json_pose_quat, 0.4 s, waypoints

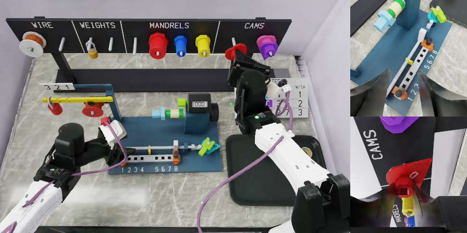R 512 -214 294, 96 -23 -16, -14 9 -99, 30. L 290 117 170, 48 -80 -35, -86 -51 0, 50. Camera -24 5 951, 46 -3 -89, -2 -100 3
{"right": {"position": [0.512, -0.214, 0.294], "rotation": [0.414, -0.455, 0.610, -0.499], "gripper": 0.030}, "left": {"position": [0.290, 0.117, 0.170], "rotation": [0.280, 0.714, -0.405, 0.498], "gripper": 0.050}}

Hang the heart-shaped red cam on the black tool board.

{"right": {"position": [0.526, -0.213, 0.294], "rotation": [0.412, -0.455, 0.609, -0.502], "gripper": 0.000}, "left": {"position": [0.291, 0.117, 0.171], "rotation": [0.277, 0.717, -0.405, 0.495]}}
